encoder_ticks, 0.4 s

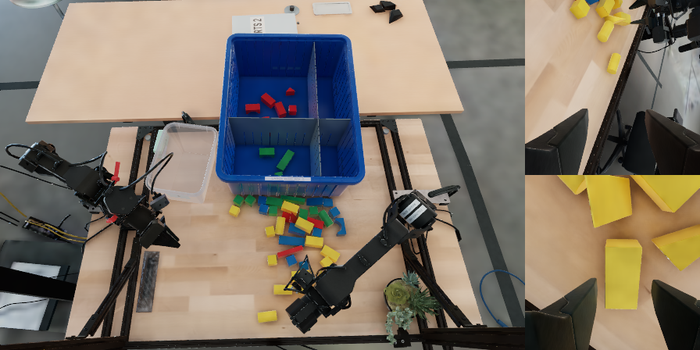R joints 38 126 100 -63 0 83, -261 -126 57, -1 0 -100, 71 -71 0, 35. L joints -30 35 37 -37 1 -73, -127 254 222, -42 -70 -57, -52 -33 79, 40. Camera -334 20 1026, 44 0 -90, -2 -100 -1
2481,3485,3183,1328,2050,2992,35,1711,2447,2468,1624,2061,1218,40

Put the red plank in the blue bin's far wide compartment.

2376,3469,3252,1250,2043,2596,26,1711,2447,2468,1624,2061,1218,41
